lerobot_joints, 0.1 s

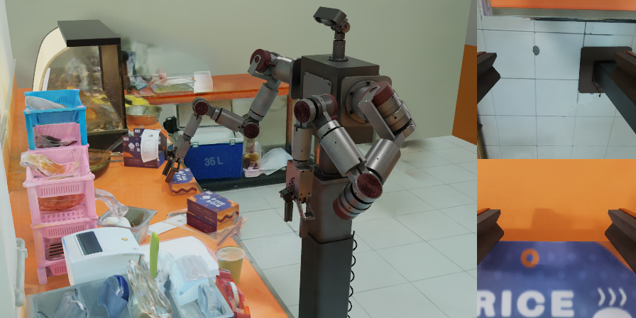R joints 112 -77 -61 -91 10 89 -8, 496 -471 48, 48 -3 -88, -7 -100 0, 76. L joints 35 48 -66 -114 -80 129 -69, 322 457 223, 2 -3 -100, 1 -100 3, 82. Camera 936 1678 932, -32 -88 -34, -94 34 0
{"right_j1.pos": 112.0, "right_j2.pos": -76.7, "right_j3.pos": -60.8, "right_j4.pos": -91.1, "right_j5.pos": 9.6, "right_j6.pos": 89.2, "right_j7.pos": -8.3, "right_grip.pos": 92, "left_j1.pos": 34.8, "left_j2.pos": 47.6, "left_j3.pos": -65.6, "left_j4.pos": -114.2, "left_j5.pos": -79.7, "left_j6.pos": 129.1, "left_j7.pos": -69.4, "left_grip.pos": 100}

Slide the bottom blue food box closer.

{"right_j1.pos": 105.2, "right_j2.pos": -77.4, "right_j3.pos": -59.8, "right_j4.pos": -98.7, "right_j5.pos": 13.3, "right_j6.pos": 91.1, "right_j7.pos": -9.4, "right_grip.pos": 92, "left_j1.pos": 34.5, "left_j2.pos": 48.0, "left_j3.pos": -65.2, "left_j4.pos": -114.2, "left_j5.pos": -79.6, "left_j6.pos": 129.0, "left_j7.pos": -69.8, "left_grip.pos": 100}
